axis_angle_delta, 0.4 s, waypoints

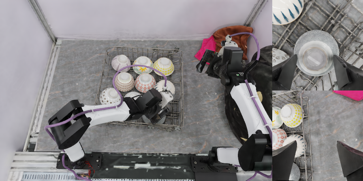R 387 -275 221, 79 7 -61, -12 -96 -27, 85. L 232 -44 76, 39 -53 -75, -84 -55 -5, 73. Camera -143 26 978, 48 2 -88, 2 -100 -2

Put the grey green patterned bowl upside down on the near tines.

right position: -1.2 0.4 0.0; rotation: -0.09 0.55 0.83 3.9; gripper: 8.5
left position: 0.0 0.0 6.0; rotation: 0.65 0.76 0.03 1.0; gripper: 7.6
